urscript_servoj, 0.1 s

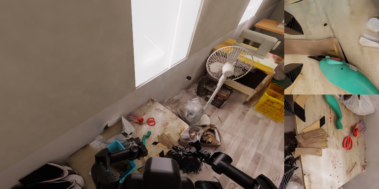R joints 13 -85 19 -123 -62 15 4, 402 -265 234, 56 49 -67, 66 -75 0, 88. L joints -44 35 -83 -94 137 -3 72, 353 97 45, 1 0 -100, 49 -87 0, 57. Camera -62 69 1410, 66 4 -75, 6 -100 0
servoj([0.2258, -1.4877, 0.3284, -2.1404, -1.0864, 0.2624, 0.0623]) # right
rq_move(16) # right
servoj([-0.7724, 0.6034, -1.4534, -1.6337, 2.3868, -0.0587, 1.2594]) # left
rq_move(100) # left

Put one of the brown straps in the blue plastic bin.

servoj([0.2362, -1.5009, 0.3288, -2.1281, -1.0944, 0.2405, 0.0648]) # right
rq_move(18) # right
servoj([-0.7700, 0.5938, -1.4543, -1.6202, 2.3875, -0.0543, 1.2512]) # left
rq_move(104) # left
